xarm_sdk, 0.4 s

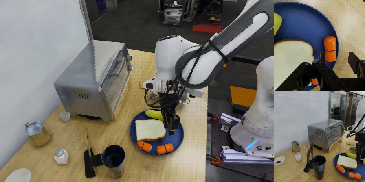R 355 161 111, -18 29 -94, -45 82 34, 47. Camera 365 550 653, 22 -70 -68, -95 -30 0
arm.set_servo_cartesian([354.6, 160.8, 110.6, 159.9, -1.2, -150.9])
arm.set_gripper_position(456)

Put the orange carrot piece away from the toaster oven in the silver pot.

arm.set_servo_cartesian([360.2, 178.5, 90.8, 158.7, 0.3, -147.7])
arm.set_gripper_position(454)
